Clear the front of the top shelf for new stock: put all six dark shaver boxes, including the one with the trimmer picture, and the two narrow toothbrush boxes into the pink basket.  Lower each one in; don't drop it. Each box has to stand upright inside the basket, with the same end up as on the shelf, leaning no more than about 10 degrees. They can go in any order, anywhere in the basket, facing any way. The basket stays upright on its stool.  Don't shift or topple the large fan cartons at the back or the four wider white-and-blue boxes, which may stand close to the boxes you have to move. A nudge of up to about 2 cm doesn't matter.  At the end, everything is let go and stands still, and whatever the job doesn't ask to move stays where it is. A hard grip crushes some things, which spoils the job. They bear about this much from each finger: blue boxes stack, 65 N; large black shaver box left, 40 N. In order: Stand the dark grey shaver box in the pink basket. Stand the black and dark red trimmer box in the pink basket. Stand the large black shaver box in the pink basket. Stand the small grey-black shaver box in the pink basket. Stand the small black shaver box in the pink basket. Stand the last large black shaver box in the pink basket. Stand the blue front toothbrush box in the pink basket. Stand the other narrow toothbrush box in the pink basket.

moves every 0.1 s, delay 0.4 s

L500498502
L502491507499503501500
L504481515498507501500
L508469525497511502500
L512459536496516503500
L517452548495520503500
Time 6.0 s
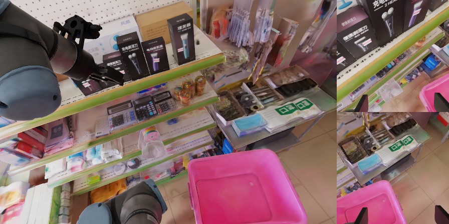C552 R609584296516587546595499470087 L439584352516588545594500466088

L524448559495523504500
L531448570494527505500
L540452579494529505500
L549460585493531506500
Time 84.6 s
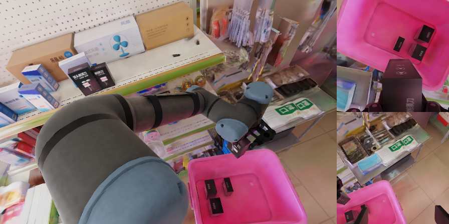C552 R609584296516587546595499470087 L550679333500600500412500452044

L504562420500519501490
L499556426500517500490
L496550432500516500490
L495539445500513500490
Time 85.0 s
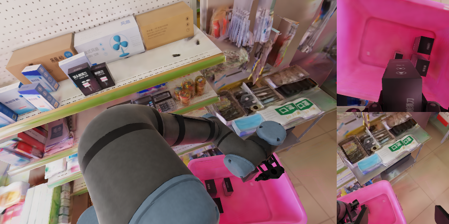C552 R609584296516587546595499470087 L557700311500600500405500470044

L495527463500509500490
L497516478500505500490
L498509488
L499505494
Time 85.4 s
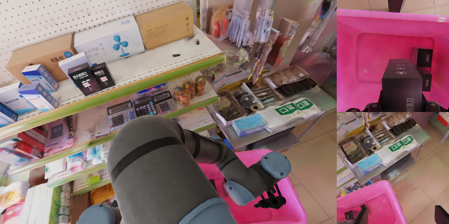C552 R609584296516587546595499470087 L557713293499600500401500484044

L499503497
L499502499
L499502499
hold
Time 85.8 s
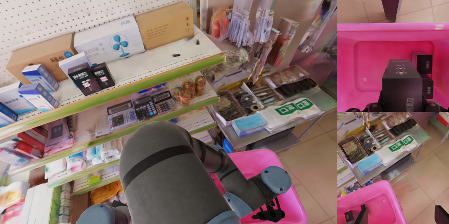C552 R609584296516587546595499470087 L557718286500600501401500490044

hold
hold
hold
hold
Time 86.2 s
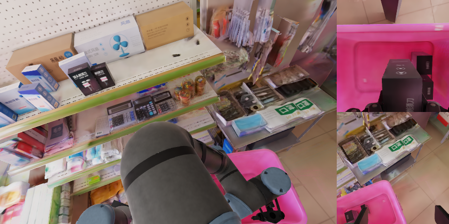C552 R609584296516587546595499470087 L556718285500600501400500490044

L502503502
L506515506
L512533511
L519555518
L522578523
L523601526
L519621526
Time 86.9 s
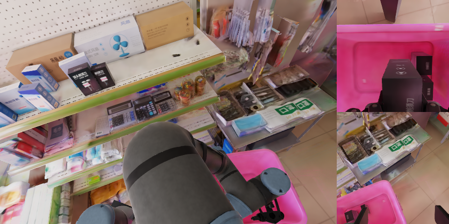C552 R609584296516587546595499470087 L556720285499600500400499490044

L513598520
L506609518
L498618515
L491632512
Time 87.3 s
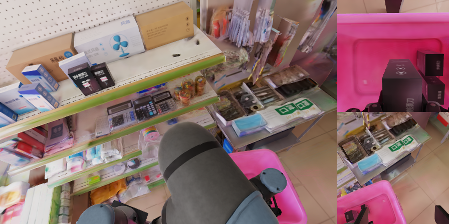C552 R609584296516587546595499470087 L561737290499600500400499490044

L490606509
L483608505
L477604501
L473602498
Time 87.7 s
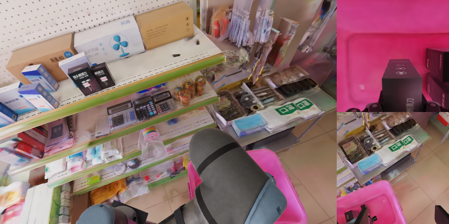C552 R609584296516587546595499470087 L564764295499600500400499490044

L473592496
L477572496
L484547497
L490528499
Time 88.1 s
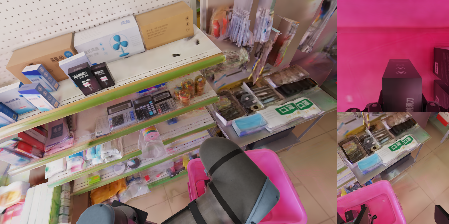C552 R609584296516587546595499470087 L560791296499600500400499490044

L495514500
L498506501
L500503501
hold
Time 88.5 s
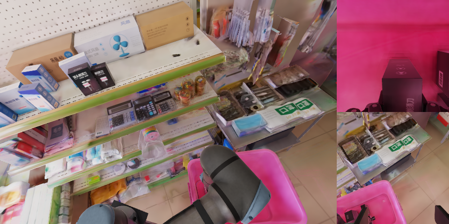C552 R609584296516587546595499470087 L554809295499600500400499490044

hold
hold
hold
hold
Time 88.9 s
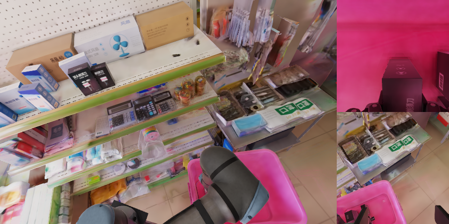C552 R609584296516587546595499470087 L553812295499600500400499490044

hold
L500499500500500500520
L500499500500500500520
L500499500500500500520
L500499500500500500520
L500499500500500500518
hold
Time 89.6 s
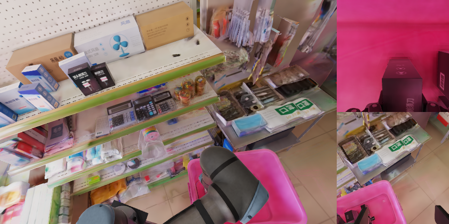C552 R609584296516587546595499470087 L553812295500600500400500490044

hold
hold
hold
hold
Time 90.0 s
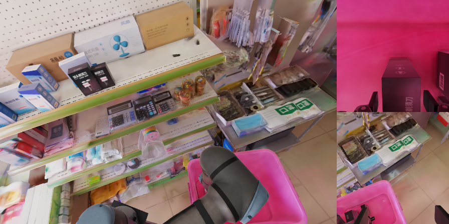C552 R609584296516587546595499470087 L553812295499600500400499490064

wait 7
L500495503
L501478511
L501452523
L499423536
L494395546
L485374552
L485398541
L475391539
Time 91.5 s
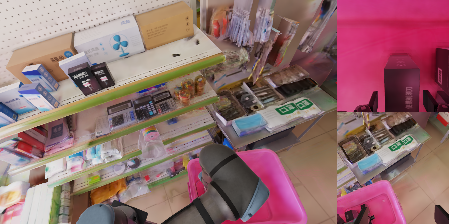C552 R609584296516587546595499470087 L554807297500600500400500490064

L466389534
L458385530
L453389525
L454404518
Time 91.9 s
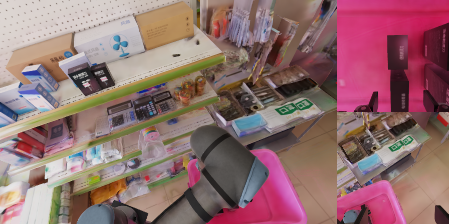C552 R609584296516587546595499470087 L552781309500600501400500490064

L462427511
L474453505
L484473502
L491486501
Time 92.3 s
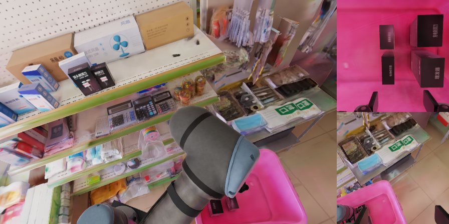C552 R609584296516587546595499470087 L543754317500600501400500490064

L496494500
L498497500
hold
hold
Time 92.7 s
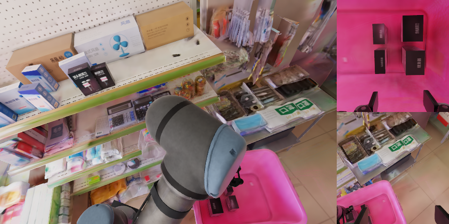C552 R609584296516587546595499470087 L536741319500600501400500490064

hold
hold
hold
L501499503
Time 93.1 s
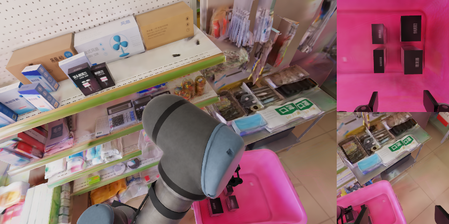C552 R609584296516587546595499470087 L535739319500600500400500490064

L501492510500497500500
L500481522500494500500
L499465538500489500500
L496448553500485500500
L491431567500481500500
L484415577500477500500
L475399585500473500500
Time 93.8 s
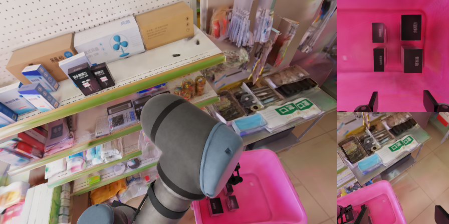C552 R609584296516587546595499470087 L535738321499600500401499488064

L477417567500479500500
L468406568500477500500
L457394567500474500500
L464413552500479500500
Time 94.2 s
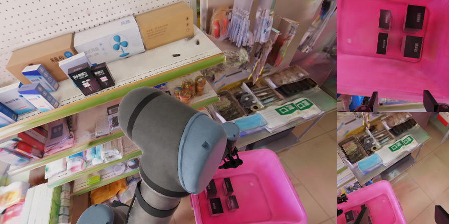C552 R609584296516587546595499470087 L533723336499600500404499474064

L452397553500476500500
L440383550500473500500
L449405538500478500500
L437390534501475500500
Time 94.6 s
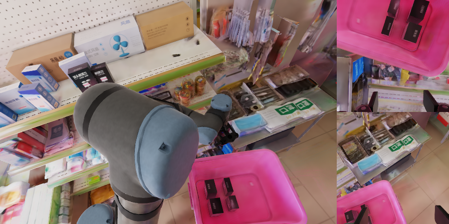C552 R609584296516587546595499470087 L526700353499600500411499455064

L427380525501473500500
L440402517501478500500
L430391509500475500500
L425386497500473500500
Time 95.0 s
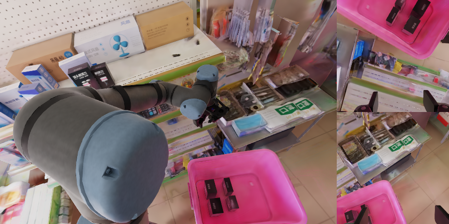C552 R609584296516587546595499470087 L514675365499600499422499438064

L439409495500479500500
L434402484500477500500
L432401474500476500500
L430398464500475500500
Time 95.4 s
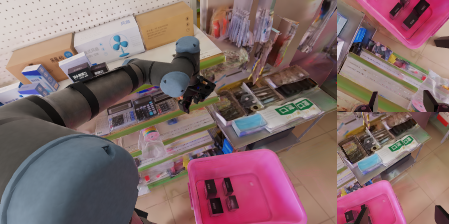C552 R609584296516587546595499470087 L499650370499600500436499423064

L445420468500480500500
L449425463500481500500
L454432460500482500500
L458438459501483500500
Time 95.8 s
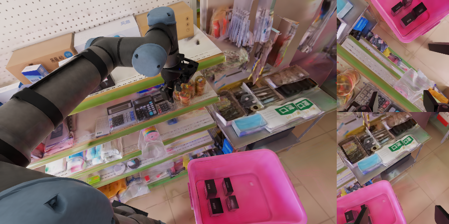C552 R609584296516587546595499470087 L482626367499600499452499412064

L464446461501485500500
L474460469501488500500
L483474479500492500500
L490485488500495500500
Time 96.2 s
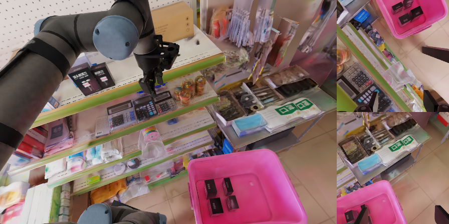C552 R609584296516587546595499470087 L469606359499600499468499405064

L495492494
L497496497
L499498499
hold
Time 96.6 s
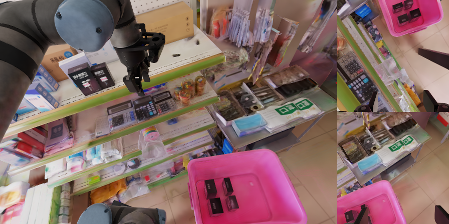C552 R609584296516587546595499470087 L462596351500600499478499402064

hold
hold
hold
hold
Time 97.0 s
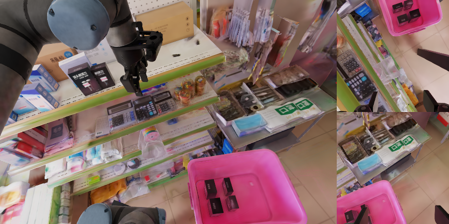C552 R609584296516587546595499470087 L461595350500600499480499402064

L491497510500497500500
L466491535500489500500
L429483567500478500500
L386479593500467500500
L399482580500471500500
L374483582500467500500
L404489557500475500500
L393491553500474500500
L406494541499478500500
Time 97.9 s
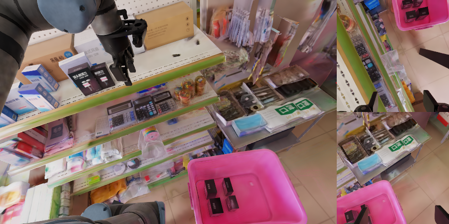C552 R609584296516587546595499470087 L447591363500600500495500400064

L429497528499484500500
L453499517499490500500
L474500509500494500500
L487501504
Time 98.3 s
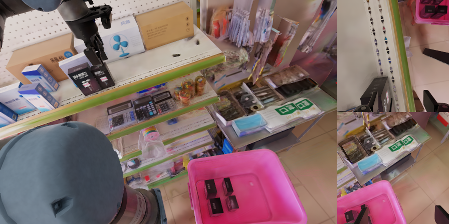C552 R609584296516587546595499470087 L421587380500600500519500402064

L494501502
L497501502
L499501501
hold
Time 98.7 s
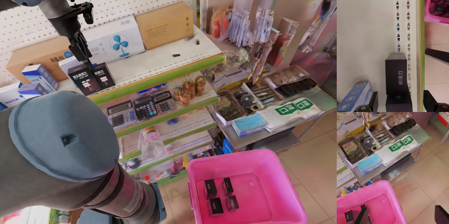C552 R609584296516587546595499470087 L408586385500600500529500404064

hold
hold
hold
L506515502499501500500
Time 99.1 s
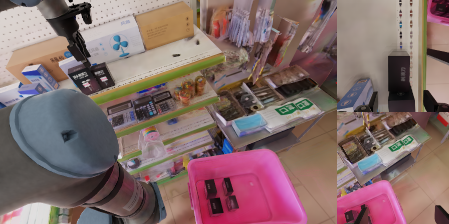C552 R609584296516587546595499470087 L407586386500600500531500405064

L515543506
L520557506499502500500
L518551505
L513536503
L508520501
L504509500
L502504499
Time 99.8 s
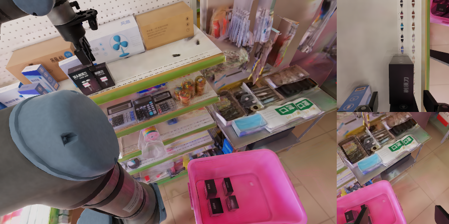C552 R609584296516587546595499470087 L409594387500600499530499405064

hold
hold
hold
hold
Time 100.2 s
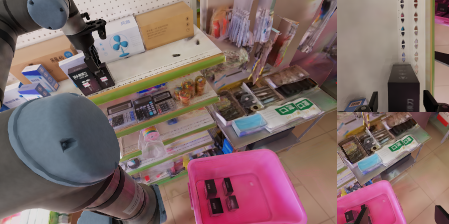C552 R609584296516587546595499470087 L412601388500600499529499404064

hold
hold
L500499500500500500460
L500499500500500500460
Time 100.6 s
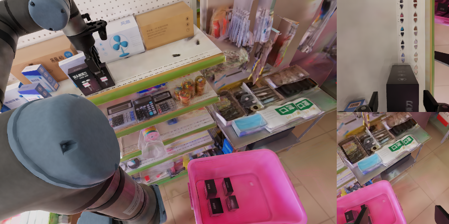C552 R609584296516587546595499470087 L412601387500600499529499404064

L500499500500500500460
hold
L500499501500500500460
L500500501500500500463
L500500501500500500464
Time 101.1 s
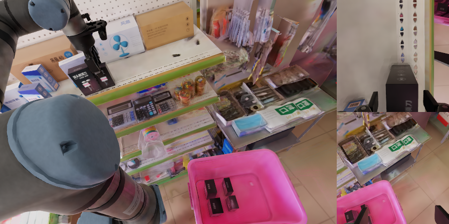C552 R609584296516587546595499470087 L412601387500600499529499404058

L500501500500500499464
L500501500500500499464
hold
hold
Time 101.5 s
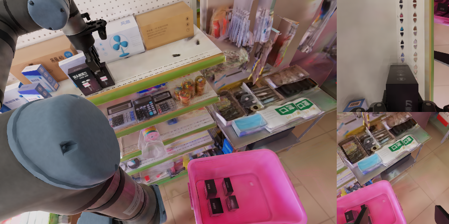C552 R609584296516587546595499470087 L412601387500600499529499404036

hold
hold
L500495500
L500489500
L500483500
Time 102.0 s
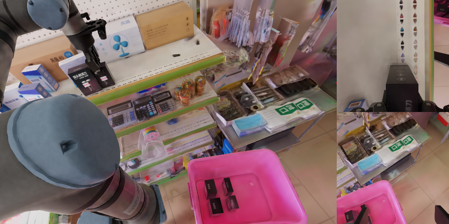C552 R609584296516587546595499470087 L412601387500600499529499404036

L499477500
L500481500
L500486500
L500492500
L500495501
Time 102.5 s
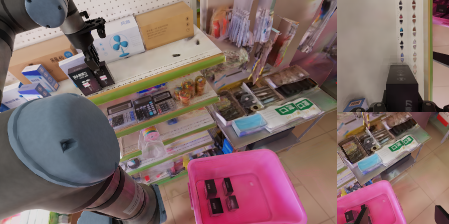C552 R609584296516587546595499470087 L412599387501600499529499404036

L500497501
hold
hold
hold
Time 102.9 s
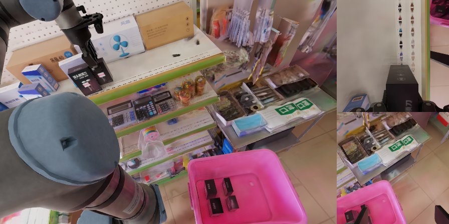C552 R609584296516587546595499470087 L412595387501600499529499404036

hold
hold
hold
L517497494500504500490
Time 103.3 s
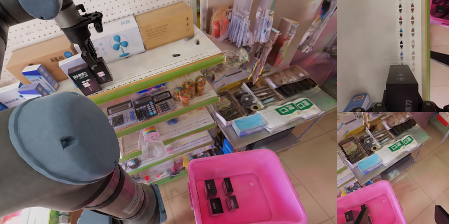C552 R609584296516587546595499470087 L412595387500600499529499404036

L558488478500513500490
L606478453500525500490
L598479454500523500490
L621474431500530500490
L590480444500523500490
L595479431500526500490
L580482435500523500490
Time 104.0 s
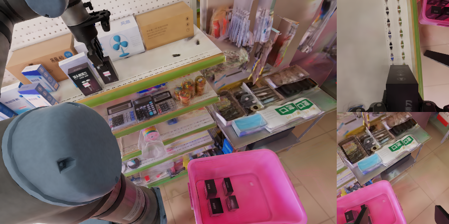C552 R609584296516587546595499470087 L423592383500600499520499402036

L559487449500517500490
L537492465500511500490
L520496480500506500490
L509498489
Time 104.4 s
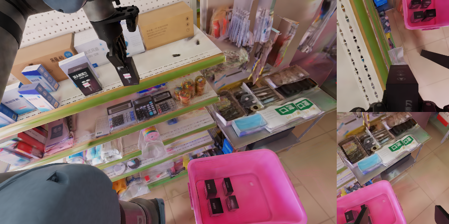C552 R609584296516587546595499470087 L448587369500600499498499400036

L504499494
L502499497
hold
hold
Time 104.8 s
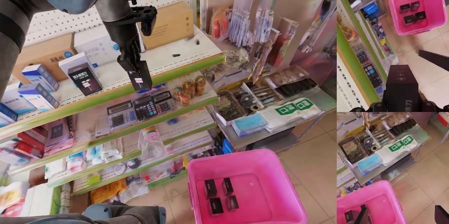C552 R609584296516587546595499470087 L460584359500600499487499401036

hold
hold
hold
L502503504500501500490
